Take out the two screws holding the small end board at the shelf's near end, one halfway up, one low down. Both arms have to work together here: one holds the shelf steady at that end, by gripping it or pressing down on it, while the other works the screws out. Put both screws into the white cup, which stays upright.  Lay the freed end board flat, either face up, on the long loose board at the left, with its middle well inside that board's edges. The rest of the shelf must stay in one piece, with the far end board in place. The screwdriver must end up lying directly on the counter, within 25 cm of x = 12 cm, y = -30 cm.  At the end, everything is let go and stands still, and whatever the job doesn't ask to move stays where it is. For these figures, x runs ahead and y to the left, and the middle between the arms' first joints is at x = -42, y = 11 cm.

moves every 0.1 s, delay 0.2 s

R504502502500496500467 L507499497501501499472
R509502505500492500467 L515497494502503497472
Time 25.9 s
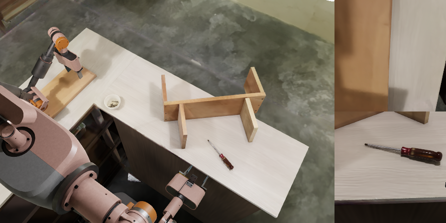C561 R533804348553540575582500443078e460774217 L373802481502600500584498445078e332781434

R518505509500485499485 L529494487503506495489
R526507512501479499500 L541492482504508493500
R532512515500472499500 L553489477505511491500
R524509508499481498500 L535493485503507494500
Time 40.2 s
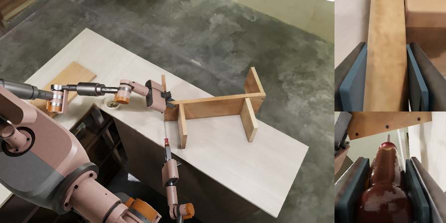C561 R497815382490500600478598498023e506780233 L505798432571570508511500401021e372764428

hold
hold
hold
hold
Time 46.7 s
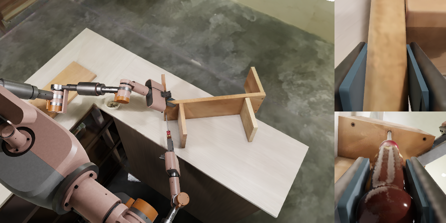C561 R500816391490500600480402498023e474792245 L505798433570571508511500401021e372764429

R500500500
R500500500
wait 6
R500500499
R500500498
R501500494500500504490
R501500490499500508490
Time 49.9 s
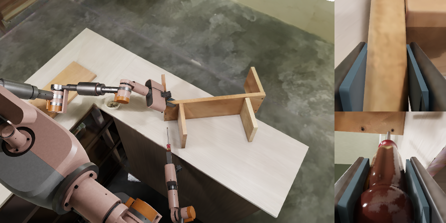C561 R498826378491510599494599489023e510778232 L505798433570571508511500401021e372764429

R499502516499500508490
R499502516
R499501512
R499500509
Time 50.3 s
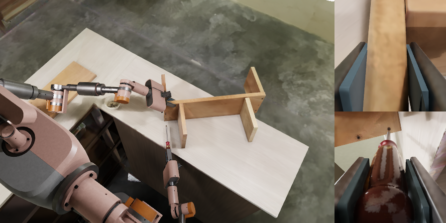C561 R498827383490511599479597487023e513779236 L505798433570571508511500401021e372764429

R500499504
hold
hold
hold
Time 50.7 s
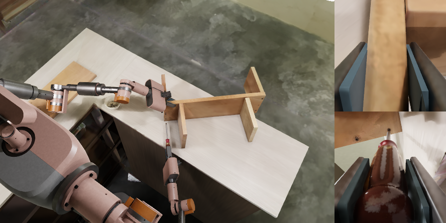C561 R497827385490511599479597487023e513780239 L505798433570571508511500401021e372764429

R500500503
R499501505
R499501506
R500500506
R500500506
R499500503
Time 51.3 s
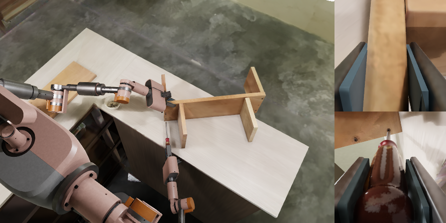C561 R497827387490511599479597487023e513781240 L505798433570571508511500401021e372764429

R499500503
R500500505
R500500505
R500500504
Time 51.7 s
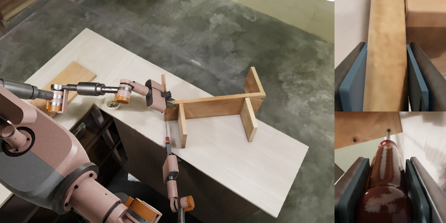C561 R497827389490511599479597487023e513782242 L505798433570571508511500401021e372764429

R500500504
R499500504
R499500504
R500500504
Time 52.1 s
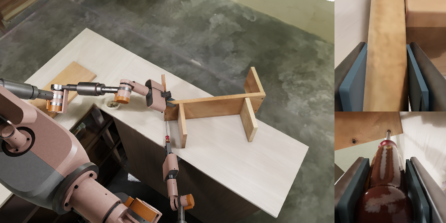C561 R497828391490511599479597487023e513782243 L505798433570571508511500401021e372764429

R500500504
R500500504
R500500504
R500500500
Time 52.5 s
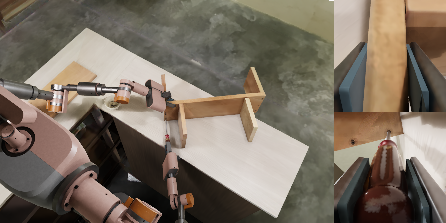C561 R497828392490511599479597487023e513783244 L505798433570571508511500401021e372764429

R500500500
R500500500
R500499499
hold
R501500499500499494490
R500500500501499488490
R500500501502498480490
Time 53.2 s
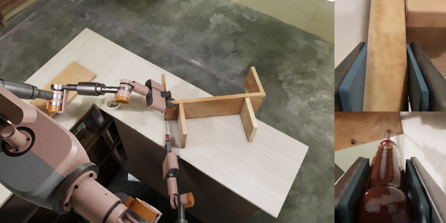C561 R497828392490511599482598487023e512783244 L505798433570571508511500401021e372764429

R500500502503497475490
R500500502504496462490
R500500501505495450490
R500499501506495447490
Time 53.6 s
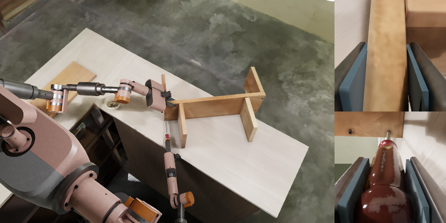C561 R497828392490511599524597492023e510784244 L505798433570571508511500401021e372764429

R500499501506495447490
R500498502506495448490
R499498502506494447490
R499499501505494447490
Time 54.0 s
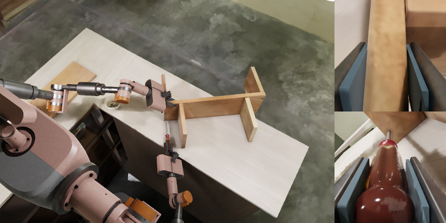C561 R497829392491512599587549503023e503786243 L505798433570571508511500401021e372764429

R500498500506495448490
R499498500506494447490
R498498499506494447490e483504499
R498497498506494447490
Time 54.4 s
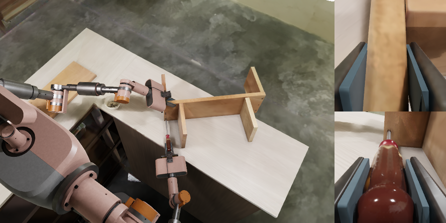C561 R499829392491512599595472512023e495788242 L505798433570571508511500401021e372764429

R497497498506494448490
R497498499506494448490
R498498501506495448490
R498499502505495448490
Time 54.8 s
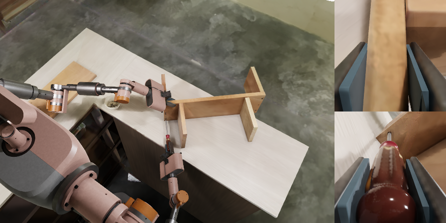C561 R498828392491511599542411514023e488790243 L505798433570571508511500401021e372764429

R498499501505494448490e484503504
R498499500503496470490
R499499499501499494490
R499499498
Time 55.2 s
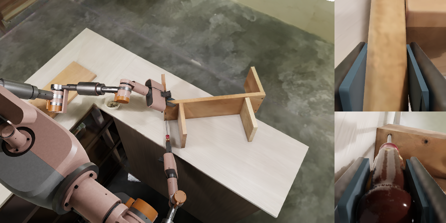C561 R498828392491511599478403509023e481791244 L505798433570571508511501401021e372764429

R499499498
R500500500
R500500500
hold
hold
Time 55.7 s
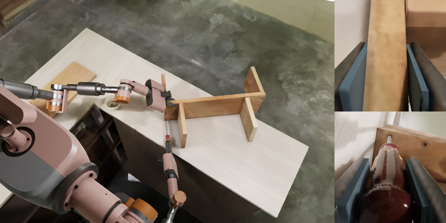C561 R498828391490511599478403509023e480791244 L505798433570571508511500401021e372764429

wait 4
R500501499 L501500499500501500514
R500503499502500500490 L501500500500500500511
R500505498504500501490 L500500499500500500505
R501506497505501502490
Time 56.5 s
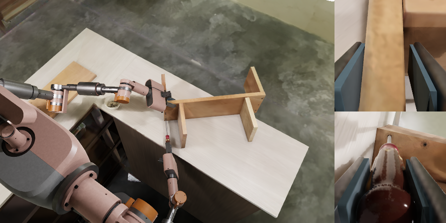C561 R498828391490510599477403507023e479792244 L506798432571570507511500401034e372764429

R502505488504501503490 L497498501
R503504480503501504490 L494495500
R505501466500501511490 L489489499
R507498456498502518490 L484485499
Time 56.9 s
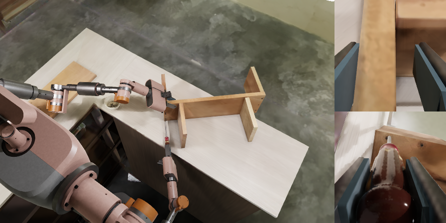C561 R497830387489503599480402501023e475791243 L505796432571570508510500401032e372764429

R509495444496502527490 L480482498502502500500
R511493437494502535490 L478482498504503500500
R513492435494502539490 L480487497509508500500
R513492437494502541490 L482493495514512500500
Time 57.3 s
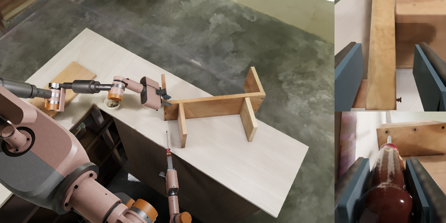C561 R500828366491504599521402506023e476783228 L498789431571570508508503400032e368765433

R522494449495503543490 L484501495520516500500
R530496460495504543490 L486507494524520500500e485509504
R543499478496505543490e539482489 L488509494525522501500e485512499
R552501490497506543490e542489500 L488510493524521501500
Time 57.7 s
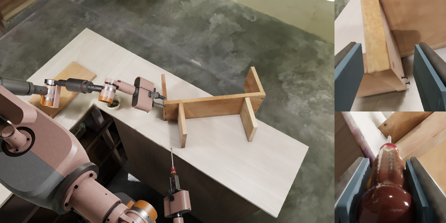C561 R508825345492506600576436510023e485772214 L491789429573568510484531406032e361766438

R557504504499508536490 L488510493525521500500
R558505513499509531490 L488511494526522500500e482509504
R556507523500509522490 L488511494526522500500e482517492
R555508529500510513490 L488511493524521500500
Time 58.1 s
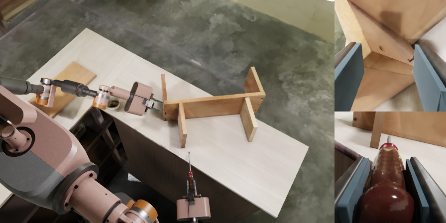C561 R530826345500506600599489501023e498770215 L487792426576564511457562435032e355769440

R547509531500510506490 L489511492523520501500
R538511530500509501490 L490511494523519501500e484516490
R526512522500506500490 L495514495518515500500e488515488
R517512514500504500490 L500516496513512500500
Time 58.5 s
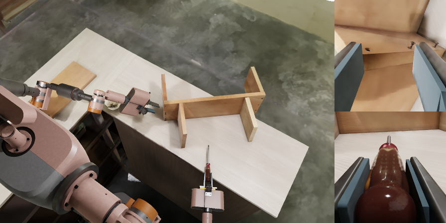C561 R549830357512507599599500488023e503776225 L483796423578562510442578477032e349773439

R508512506 L507519499508507500500
R502511502 L512521501504503500500e503512479
R501508500 L512520503e505516471
R501505500 L512517500
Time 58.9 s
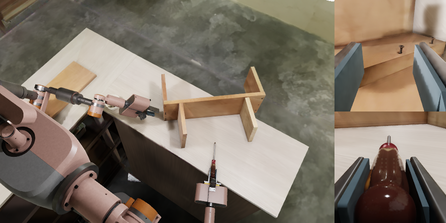C561 R553835360516507598599500484023e504780232 L485803423579560509440580496032e347777435

R501503500 L509513501
R501502499 L506508501e504509479
L503504501e502509481
L501502499
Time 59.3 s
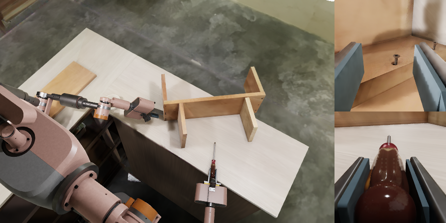C561 R553835361516506599599500484023e503781233 L489809423580560508440580496032e349781427

hold
hold
hold
R501500500500500500535 L501501501500500500490
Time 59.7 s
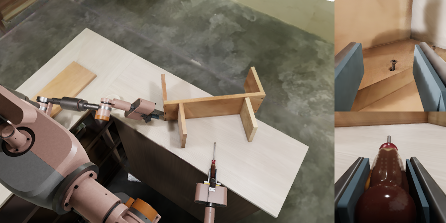C561 R553835361516506599599500484023e503781233 L489810422579560508440580494032e349782424

R501500500500500500535 L503503501500500500490
R500496498500500500524 L506505502e505504487
R499493496 L508507502e507504484
R496487495 L511509504
